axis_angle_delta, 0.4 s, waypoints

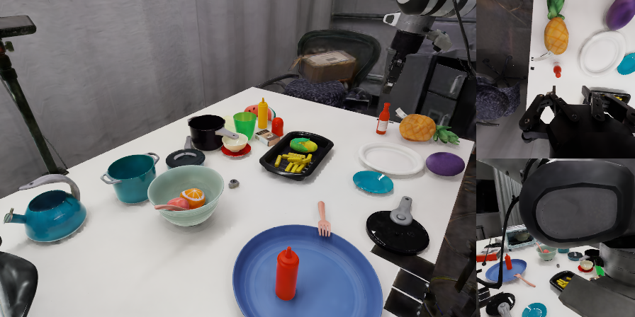R 551 -385 166, 13 5 -99, -25 97 2, 68. Camera 311 588 487, 56 -63 -53, -76 -65 -3

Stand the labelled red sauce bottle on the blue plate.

position: -0.3 -2.5 -0.4; rotation: -0.16 -0.70 0.70 1.5; gripper: 6.8
